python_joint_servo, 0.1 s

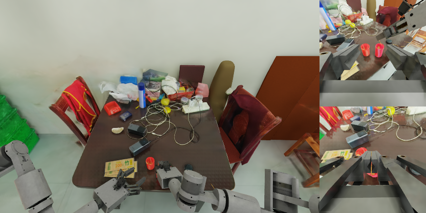R joints 124 -97 -145 -84 -15 76 71, 489 -6 128, 71 22 -67, 19 -97 -11, 1. L joints 45 70 41 -109 43 87 -121, 414 104 172, 68 -57 -45, -64 -77 0, 60. Torso joints 88. Base. Camera 105 -1 900, 73 0 -68, -1 -100 0
right.servo_j([2.166, -1.701, -2.528, -1.459, -0.268, 1.333, 1.245])
right.gripper.move(0.001)
left.servo_j([0.777, 1.225, 0.708, -1.901, 0.751, 1.520, -2.112])
left.gripper.move(0.060)
torso.move(0.088)
base.move(0.000, 0.000, 0.000)

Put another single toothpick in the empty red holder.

right.servo_j([2.144, -1.688, -2.575, -1.447, -0.330, 1.277, 1.283])
left.gripper.move(0.062)
base.move(0.000, 0.000, -0.001)
